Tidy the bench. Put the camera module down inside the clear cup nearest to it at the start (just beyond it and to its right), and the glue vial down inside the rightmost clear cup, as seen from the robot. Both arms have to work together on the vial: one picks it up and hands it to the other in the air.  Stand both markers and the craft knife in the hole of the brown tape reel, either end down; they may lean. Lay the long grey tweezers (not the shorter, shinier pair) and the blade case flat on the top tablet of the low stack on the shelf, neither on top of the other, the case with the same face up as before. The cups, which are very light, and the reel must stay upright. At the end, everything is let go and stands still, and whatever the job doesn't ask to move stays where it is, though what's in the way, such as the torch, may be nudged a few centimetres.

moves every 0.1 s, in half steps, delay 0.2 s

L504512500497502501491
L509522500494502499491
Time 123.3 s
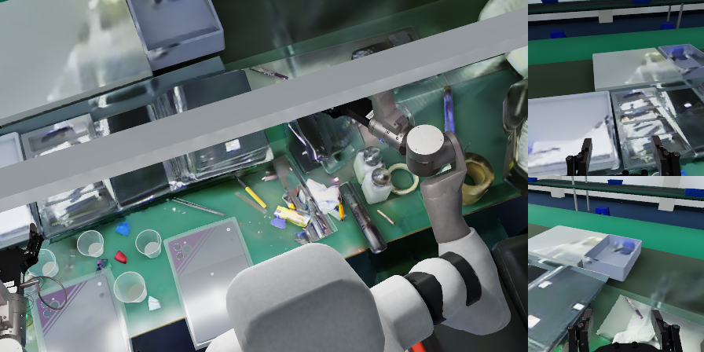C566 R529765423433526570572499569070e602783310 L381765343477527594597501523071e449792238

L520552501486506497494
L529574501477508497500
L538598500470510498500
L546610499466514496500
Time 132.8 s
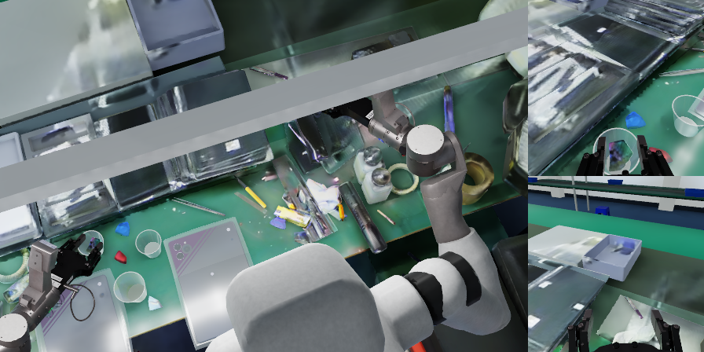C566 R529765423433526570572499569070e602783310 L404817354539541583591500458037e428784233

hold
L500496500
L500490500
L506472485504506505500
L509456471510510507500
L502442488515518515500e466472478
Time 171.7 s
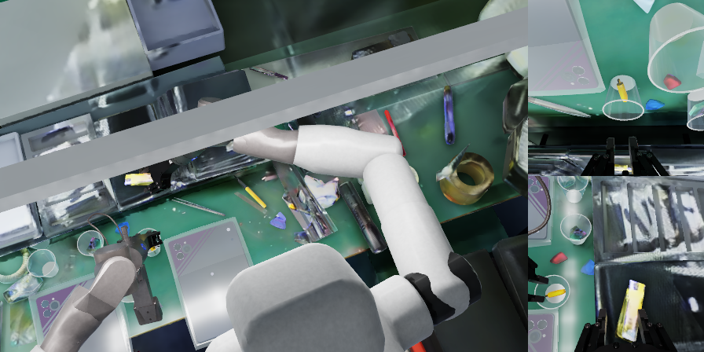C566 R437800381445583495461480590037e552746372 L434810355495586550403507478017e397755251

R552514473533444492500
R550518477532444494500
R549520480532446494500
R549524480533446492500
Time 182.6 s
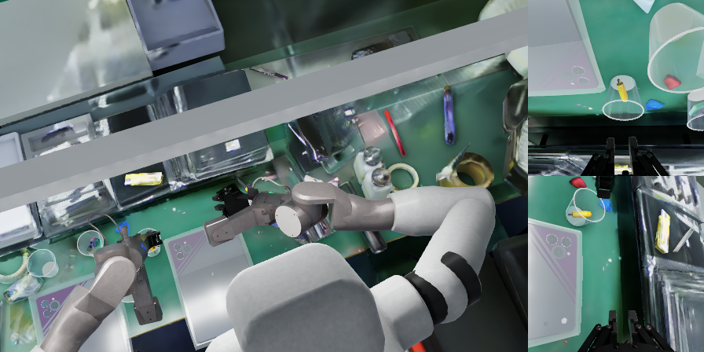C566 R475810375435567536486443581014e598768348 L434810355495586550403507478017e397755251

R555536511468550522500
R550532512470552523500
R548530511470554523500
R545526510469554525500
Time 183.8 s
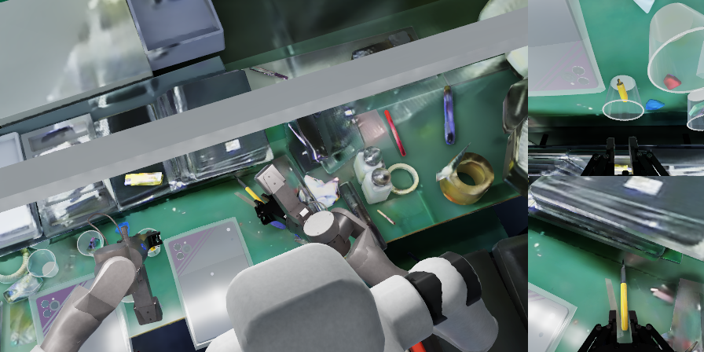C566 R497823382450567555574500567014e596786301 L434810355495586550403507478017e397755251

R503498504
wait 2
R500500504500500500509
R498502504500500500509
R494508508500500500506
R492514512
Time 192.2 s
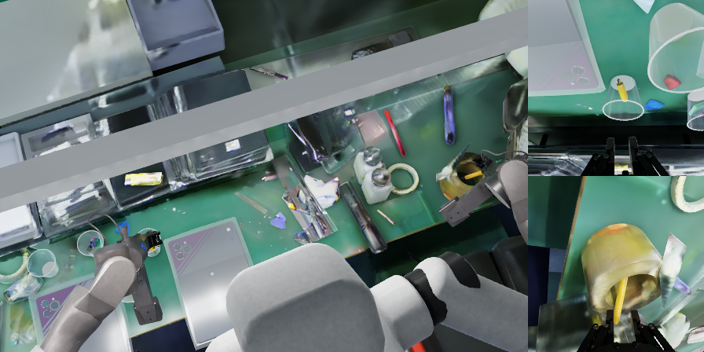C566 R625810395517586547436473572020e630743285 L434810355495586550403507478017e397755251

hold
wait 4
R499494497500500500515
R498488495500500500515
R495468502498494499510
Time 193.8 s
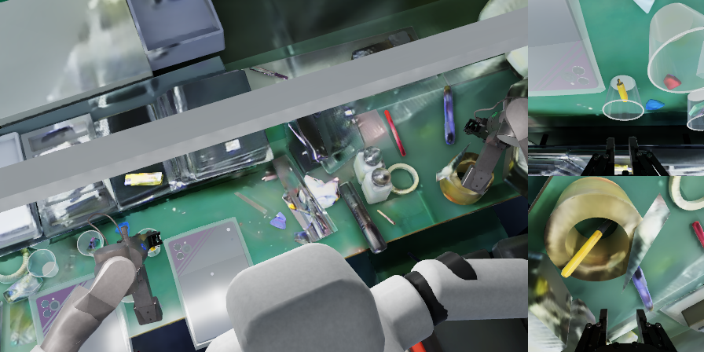C566 R621807419503594535407490535034e633732319 L434810355495586550403507478017e397755251

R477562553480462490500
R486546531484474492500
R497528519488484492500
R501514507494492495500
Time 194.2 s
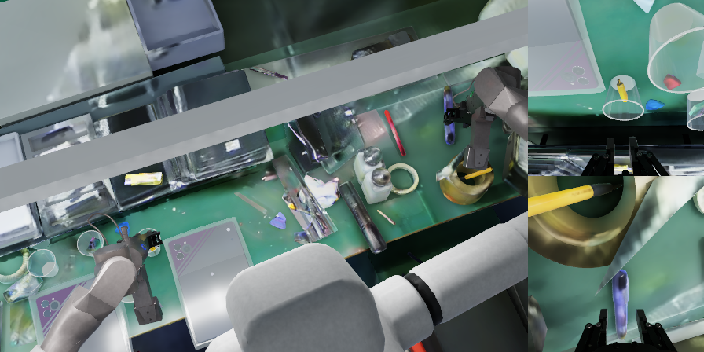C566 R615819430500597524401497510034e626724341 L434810355495586550403507478017e397755251

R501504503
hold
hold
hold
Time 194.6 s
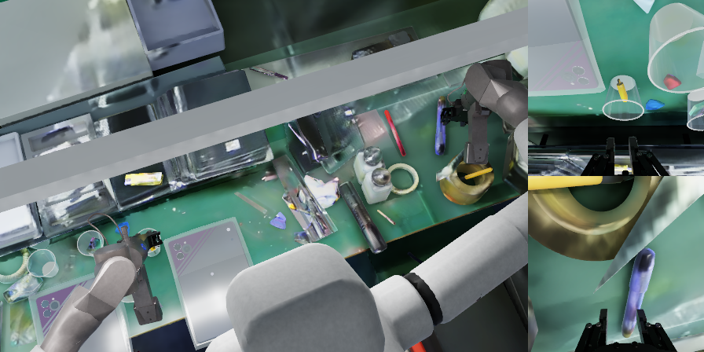C566 R615821431501598521400500507034e623722347 L434810355495586550403507478017e397755251

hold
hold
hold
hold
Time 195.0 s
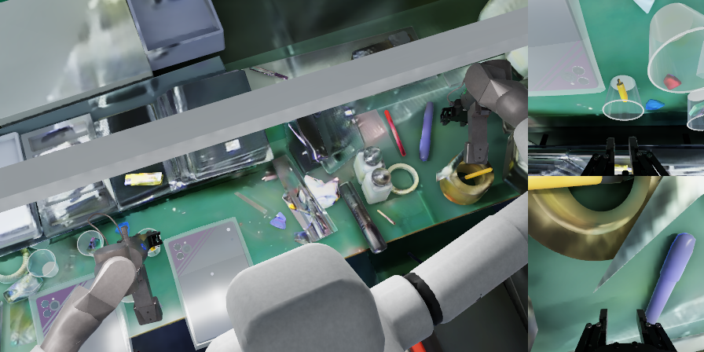C566 R615821431501598521400500507034e623722347 L434810355495586550403507478017e397755251

R491500495502502501505
R480500490504506500506
R454500481509512500500
R432500471512518502500
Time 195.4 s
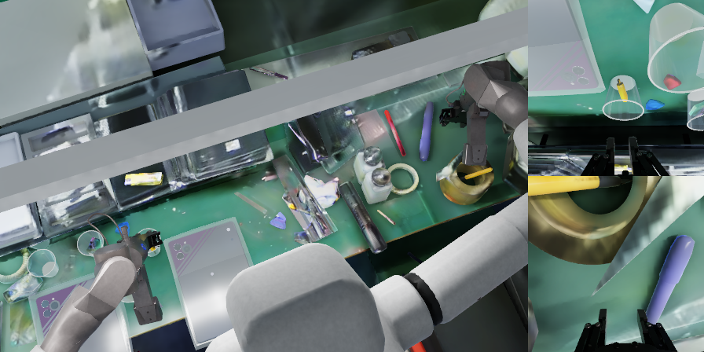C566 R614821430503598522400501509039e624723345 L434810355495586550403507478017e397755251

R425520459512516502500
R429540450512514499500
R457548462503508499500
R483542480
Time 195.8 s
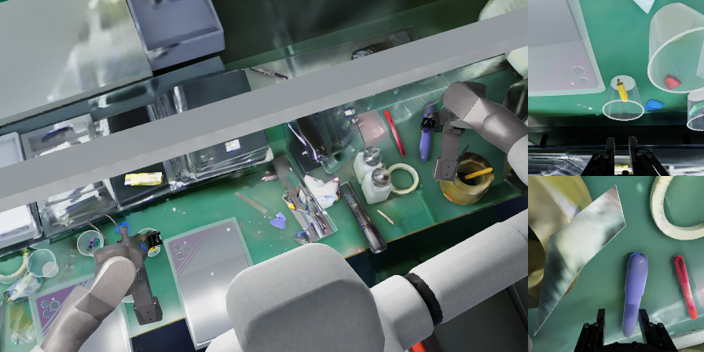C566 R600825424507595531403500522040e627724341 L434810355495586550403507478017e397755251

R500524500
R503512499
hold
hold
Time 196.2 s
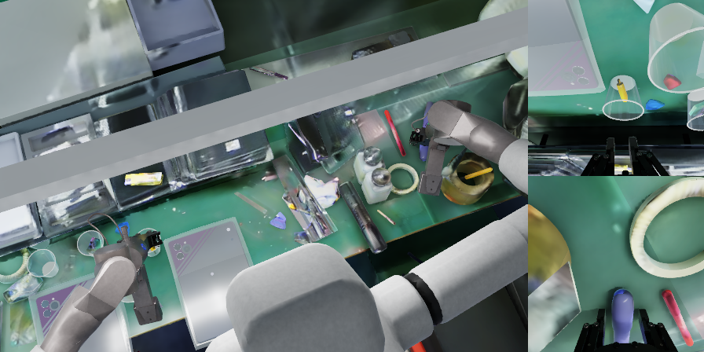C566 R599830421507595530403500523040e626724342 L434810355495586550403507478017e397755251

hold
hold
R497500501502500501460
R497500501502500501460
R500500500500500500474
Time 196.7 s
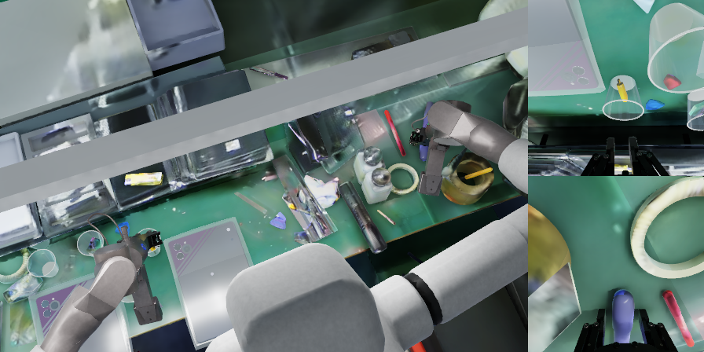C566 R598830421507595530403500523027e626724342 L434810355495586550403507478017e397755251

R500500500500500500477
R500500500500500500477
R500500500500500500477
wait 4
R500494500
R500488500
R496462498501508507490
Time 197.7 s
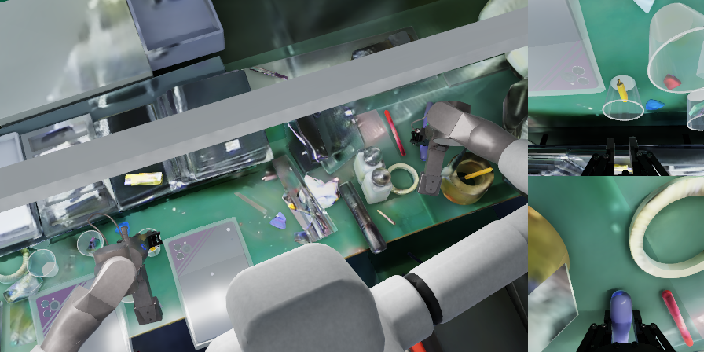C566 R598830421507595530403500523024e627724341 L434810355495586550403507478017e397755251

R492438498501514516490
R494422490501530532490
R498416481500542543490
R509418471501544546490e526562398
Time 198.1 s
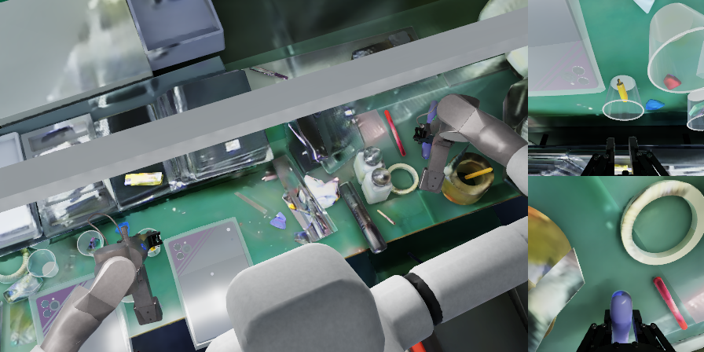C566 R597820418499596528407489534024e630728332 L434810355495586550403507478017e397755251

R510418467501544546490e515564397
R509420466501546550490
R517424464500546547490
R523434460498548544490
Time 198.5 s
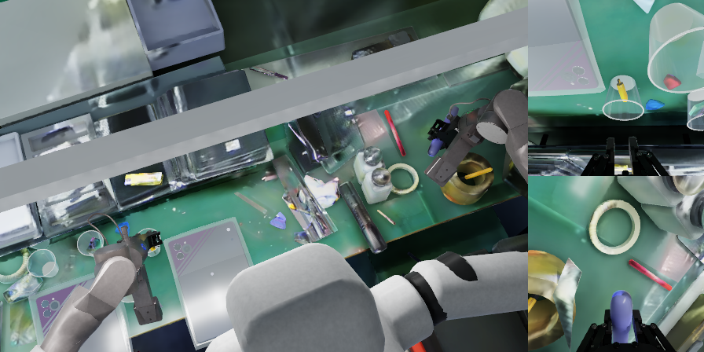C566 R599804411475592530431462562024e634737314 L434810355495586550403507478017e397755251

R522436462495548545490e499502420
R521444464495546545490e498490425
R525454461493546544490
R520460465492546546490
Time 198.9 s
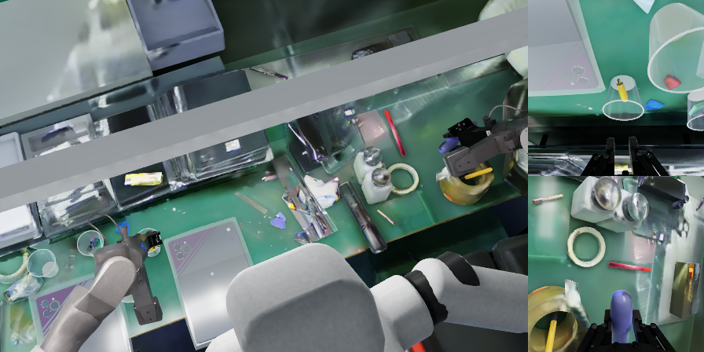C566 R602791403457582538472448581024e633741297 L434810355495586550403507478017e397755251

R518464469492546546490
R514470473492546546490e480500434
R512474477491546547490e479498437
R513486475489544546490
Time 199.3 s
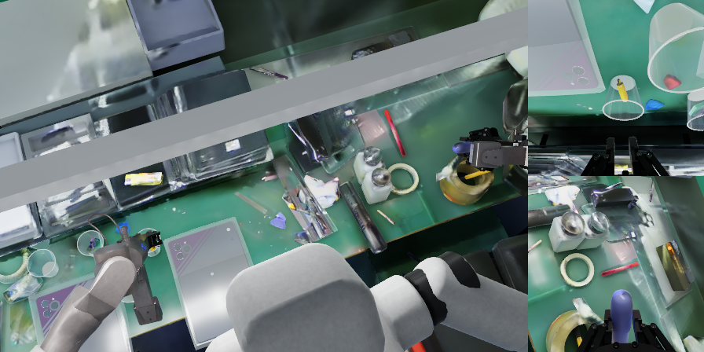C566 R605783397446567551520451585024e629743283 L434810355495586550403507478017e397755251

R510488480491544547490
R505490487491538543490
R503492490492532537490
R501494494495524527490
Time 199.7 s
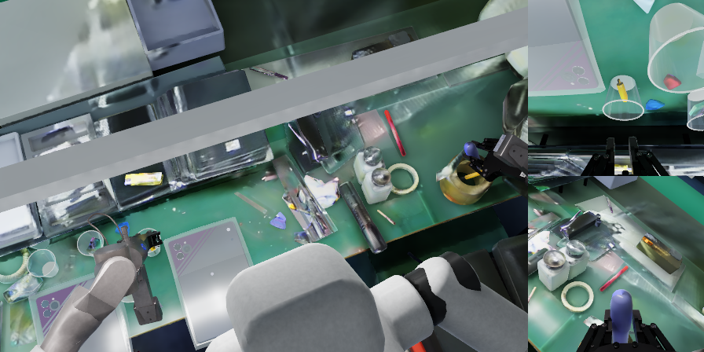C566 R607781393444552564559471576024e624746273 L434810355495586550403507478017e397755251

R499498497497516519490
R498498499500508509490
hold
hold
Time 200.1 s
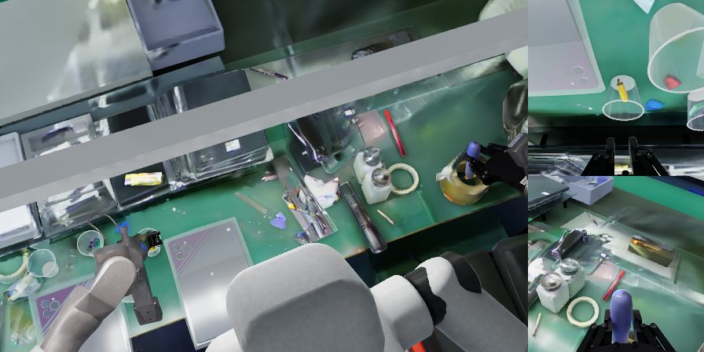C566 R607780392445546570571482568024e620749268 L434810355495586550403507478017e397755251

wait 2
R502508501
R504516500
R512540499
R516556499
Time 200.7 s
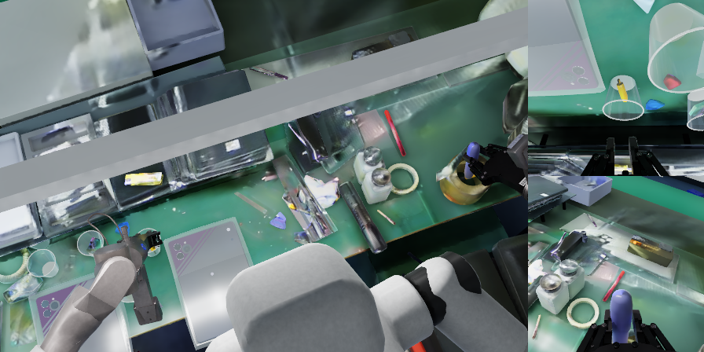C566 R608782392445546570571482568024e620750268 L434810355495586550403507478017e397755251

R518572500
R518578500
R515564501
R511546501
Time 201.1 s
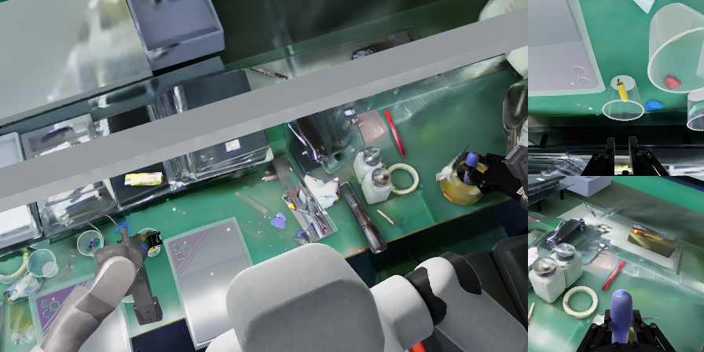C566 R611795391445546570571482568024e619753270 L434810355495586550403507478017e397755251

R506526501
R504516502
R501506503
hold
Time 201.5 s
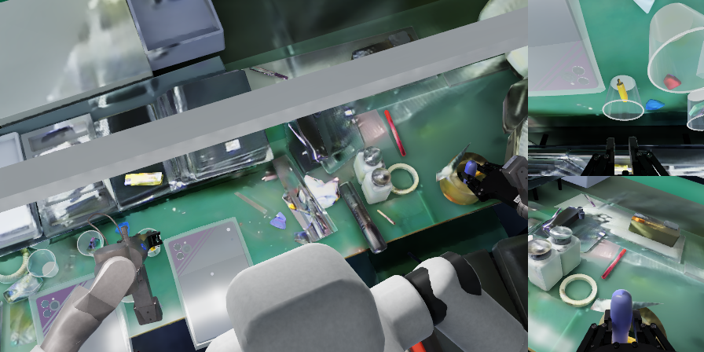C566 R613802391445546570572483568024e619755272 L434810355495586550403507478017e397755251

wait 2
R500500500500500500514
R500500500500500500513
R500500500500500500511
hold
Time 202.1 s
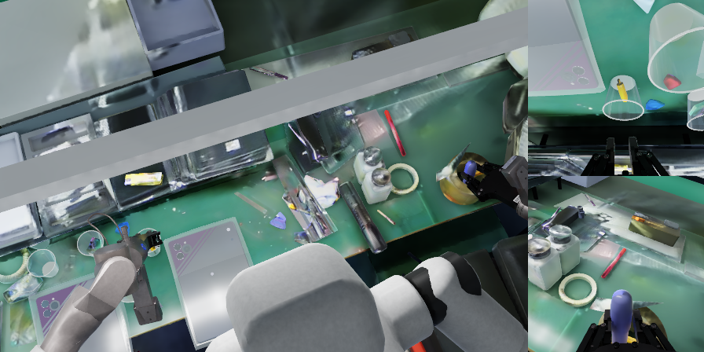C566 R613802391445546570572483568033e619755272 L434810355495586550403507478017e397755251

hold
hold
hold
hold
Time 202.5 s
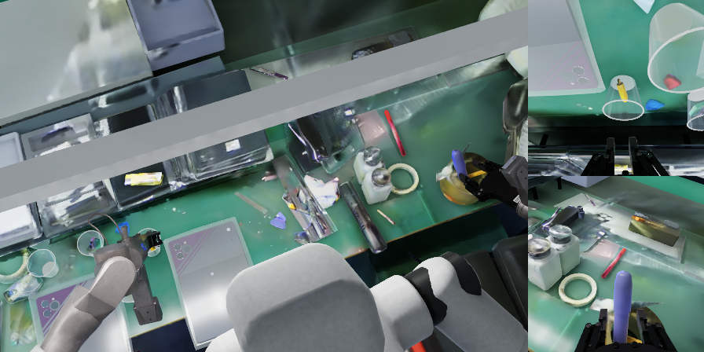C566 R613802391445546570572483568035e619755272 L434810355495586550403507478017e397755251

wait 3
R505490494
R511482488
R499456502488502498500
R486434522478502495500
R462432557472500490500
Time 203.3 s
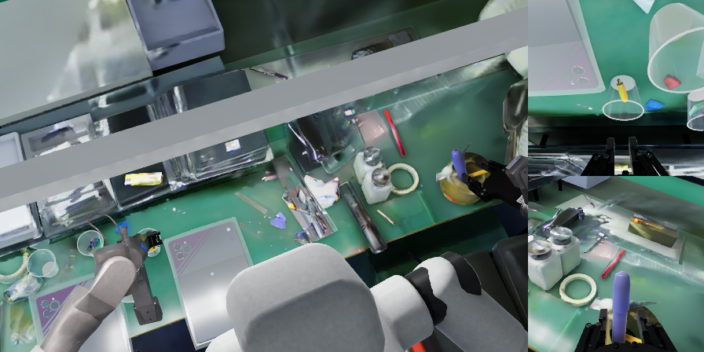C566 R614799391446549569573486567035e621752273 L434810355495586550403507478017e397755251

R448450579464504486500
R435480590463504485500
R434508592461506484500
R436538588462510482500
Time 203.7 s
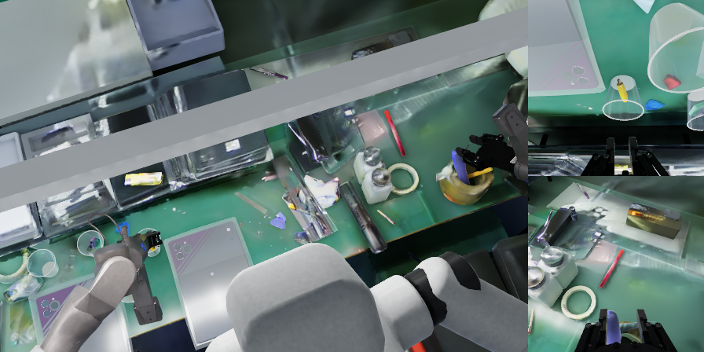C566 R606789405454569556576497565035e630744288 L434810355495586550403507478017e397755251

R440552586466512482500
R442566578467516485500
R443572574468520483500
R444572568472522481500
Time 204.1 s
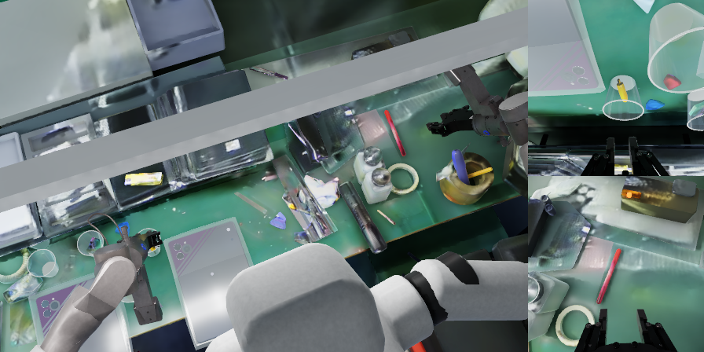C566 R594801422469587539583505555035e632735318 L434810355495586550403507478017e397755251

R449570568473526479500
R461568558476528476500e382360671
R468574553476532472500e361410655
R472566533481524476500e387466608
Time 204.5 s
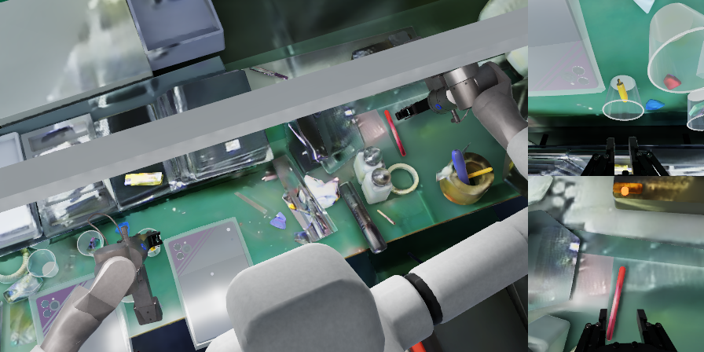C566 R583812435481594528592507539035e622721347 L434810355495586550403507478017e397755251

R478548511488512485500e432502557
R496524500494506495500
R499508497
hold
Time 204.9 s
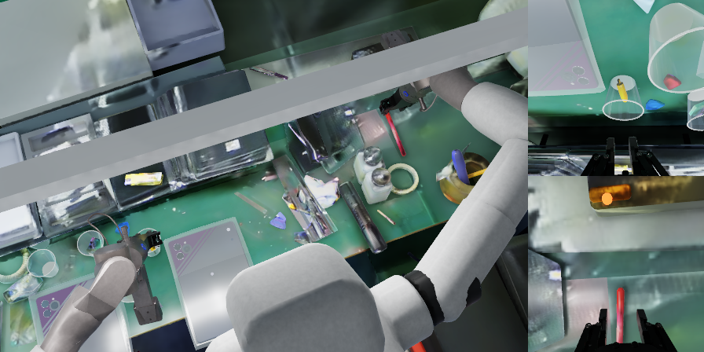C566 R579821440495598521596499527035e606713363 L434810355495586550403507478017e397755251

hold
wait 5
R498514504500500500489
R496530507500500500489
R498544508500500500493
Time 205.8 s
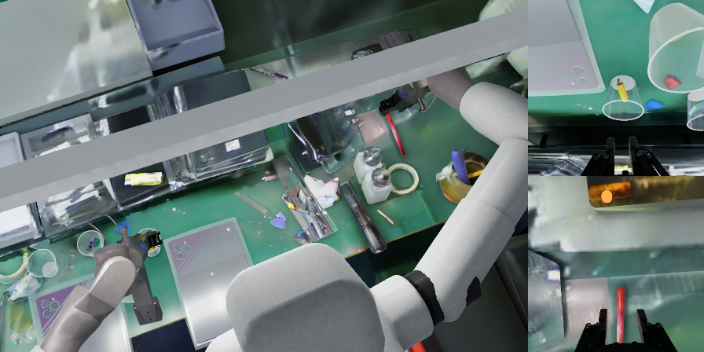C566 R578822440494598520596500527032e605714364 L434810355495586550403507478017e397755251

R499550506
R501536503
R502518501
R501506503
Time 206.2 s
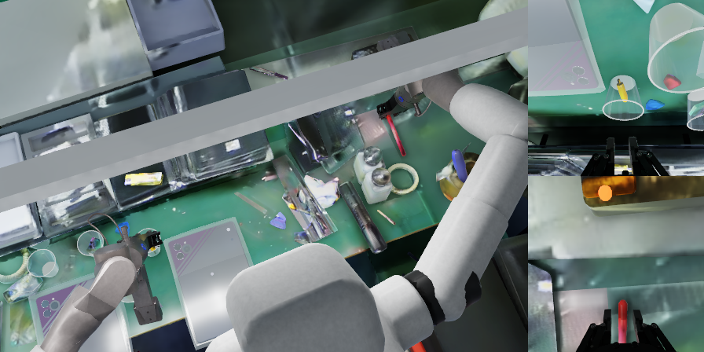C566 R578830441494598520596500527025e601716367 L434810355495586550403507478017e397755251

hold
hold
hold
R497500501500500500475
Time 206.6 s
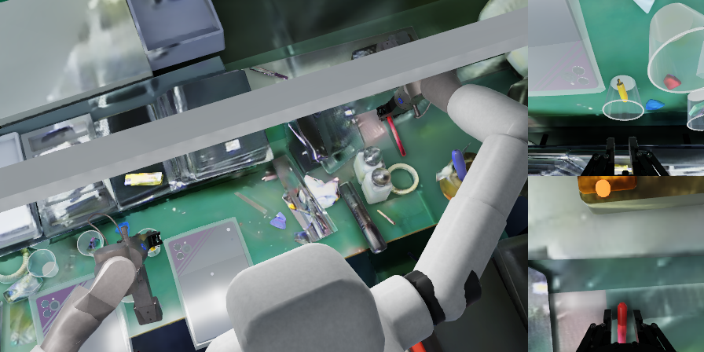C566 R578831441494598520596500527025e600717367 L434810355495586550403507478017e397755251

R497500501500500500475
R499500502501500498487
R499500502501500498491
R500500500500500500491
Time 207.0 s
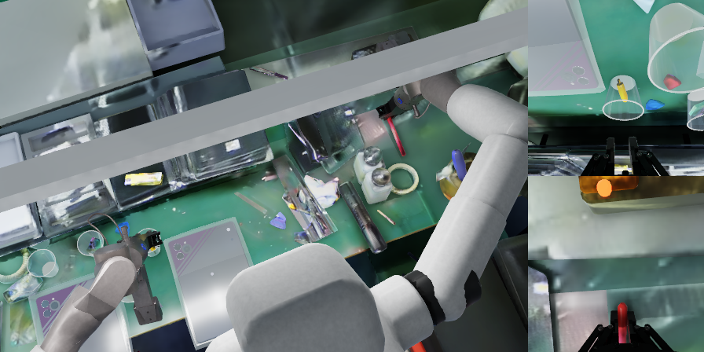C566 R578831441494598520596500526010e600717367 L434810355495586550403507478017e397755251

R500500500500500500491
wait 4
R500494500
R500488500
R506466497507498504491
R514446491512498506491
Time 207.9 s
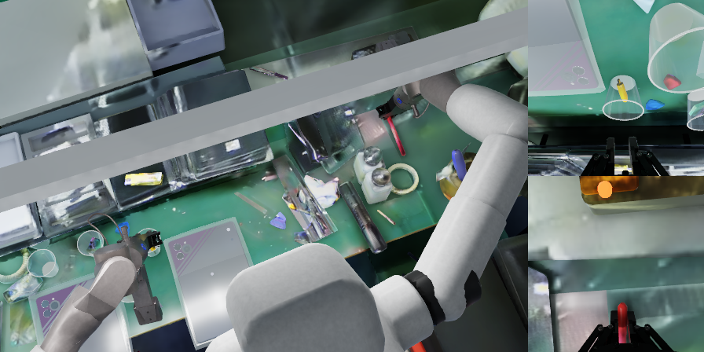C566 R578830441494598520596500527010e604716365 L434810355495586550403507478017e397755251

R527420483527498517491
R533402476543494525491
R536400469548496534491
R529398470549498537491
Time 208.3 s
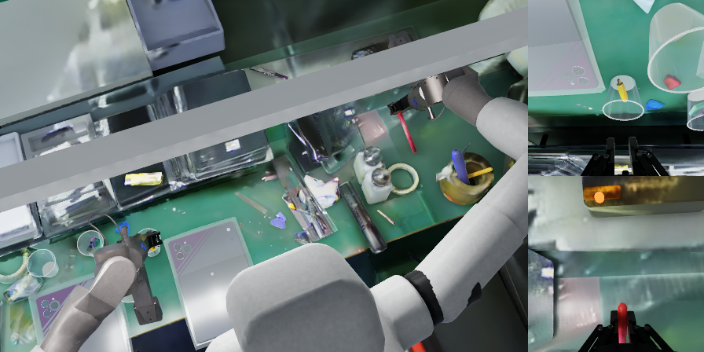C566 R585816438487592538595500532010e618722347 L434810355495586550403507478017e397755251

R539396473553500537491
R553404467551500531491
R565418457547502527491
R570424453548502525491
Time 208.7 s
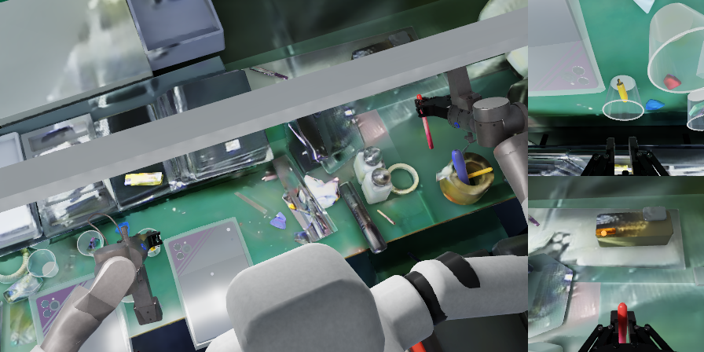C566 R593795432466566567592510537010e631745310 L434810355495586550403507478017e397755251

R573436446549502523491
R576446440549502523491
R582466430549504523491
R583482423549504523491e437564436
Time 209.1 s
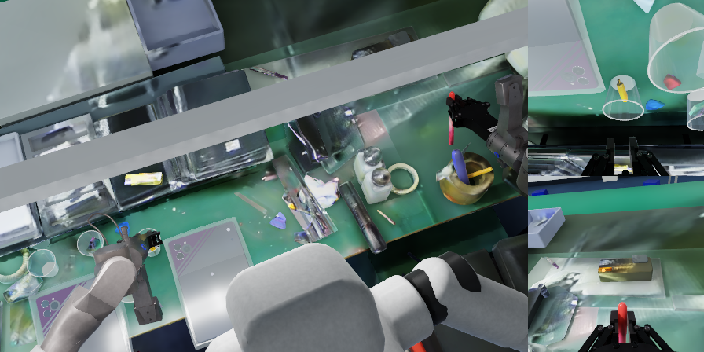C566 R605779422456529585590511543010e626754287 L434810355495586550403507478017e397755251

R568506425542504519491e434570461
R557516433540506519491
R535518455527504514491
R522520475515504510491
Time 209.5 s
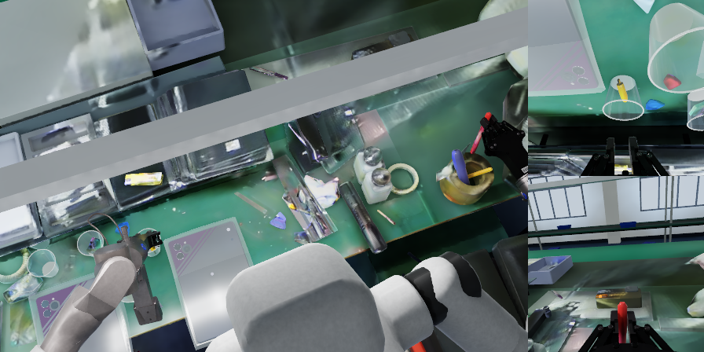C566 R619777406455492589589508546010e616763277 L434810355495586550403507478017e397755251

R507506490507500504491
R503504499
R497498501
hold
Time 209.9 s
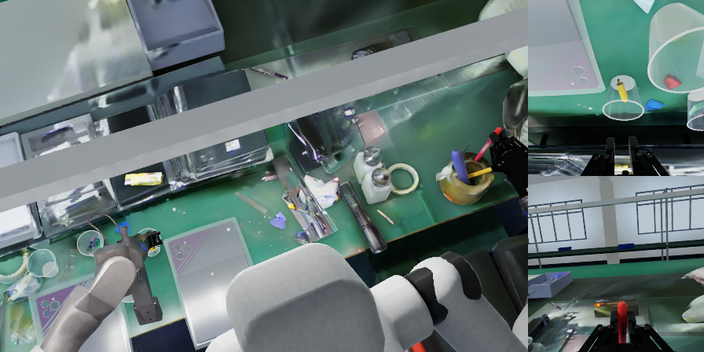C566 R622780403457485589589509545010e612768277 L434810355495586550403507478017e397755251

hold
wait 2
R501510498
R499518497
R496540495
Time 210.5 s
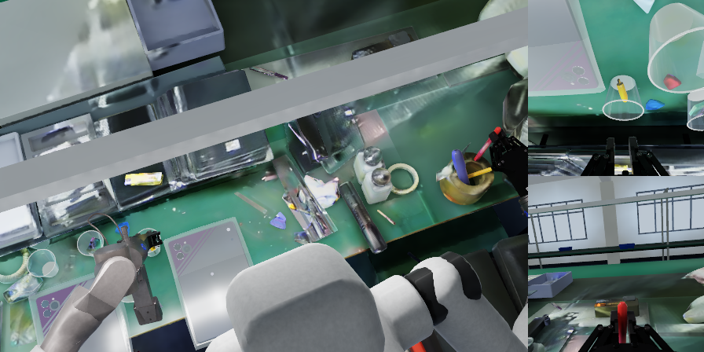C566 R622780403457485589589509545010e611769277 L434810355495586550403507478017e397755251

R495558493
R497576494
R497582494
R495566497
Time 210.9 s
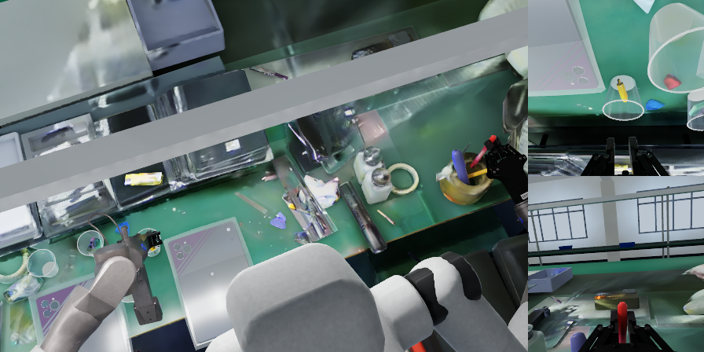C566 R621790402456485589589508545010e610771279 L434810355495586550403507478017e397755251

R496548500
R496528500
R496516500
R497506501
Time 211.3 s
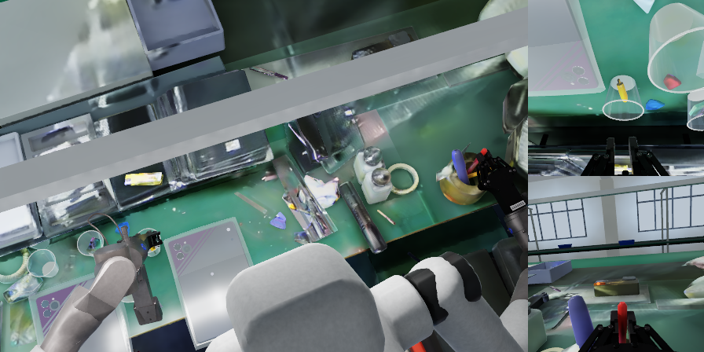C566 R621801401457485589589509545010e608775283 L434810355495586550403507478017e397755251

R497504501e509494500
Re509492500
hold
hold
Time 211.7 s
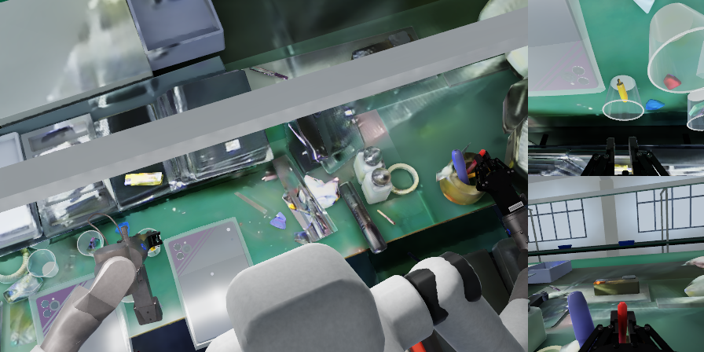C566 R620802401457485589589509545010e608775284 L434810355495586550403507478017e397755251

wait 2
R500500500502502501514
R500500500502502501513
R498500499500500500510
hold
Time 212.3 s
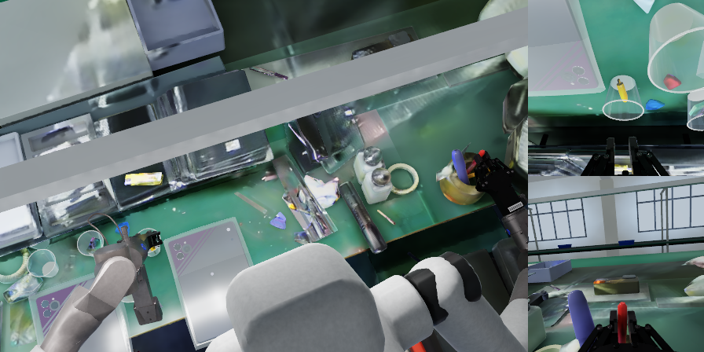C566 R620802401457485589589509544020e608775284 L434810355495586550403507478017e397755251

hold
hold
hold
R503500495
R505500491
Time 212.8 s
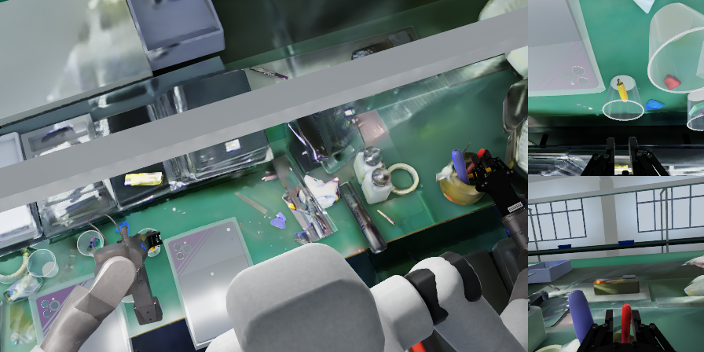C566 R620802401457485589589509544021e608774283 L434810355495586550403507478017e397755251

R511488479
R517478468
R520466456
R520456449e517458450
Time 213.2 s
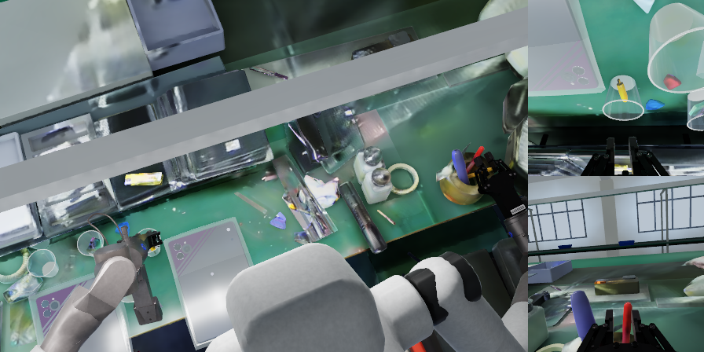C566 R622799398457485589589509545021e609772280 L434810355495586550403507478017e397755251

R516468456e516462461
R510488467
R507496483
R504498493
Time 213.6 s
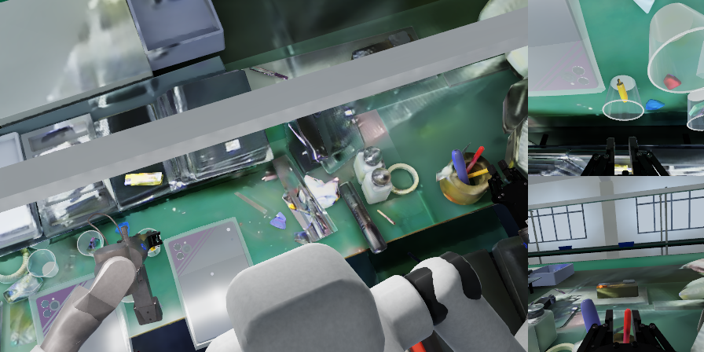C566 R625793390457485589589509545021e611767274 L434810355495586550403507478017e397755251

hold
hold
hold
hold
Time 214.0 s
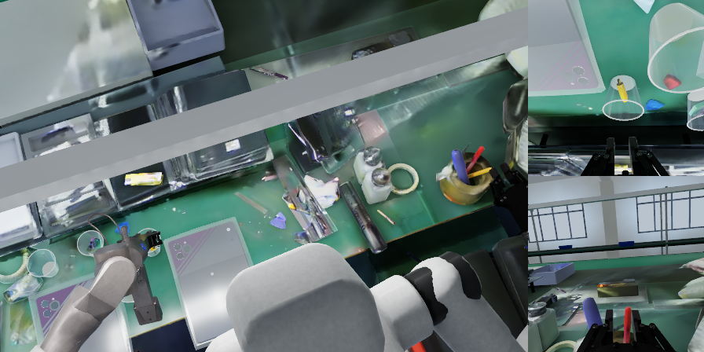C566 R626793389457485589589509545021e611767273 L434810355495586550403507478017e397755251

hold
hold
hold
hold
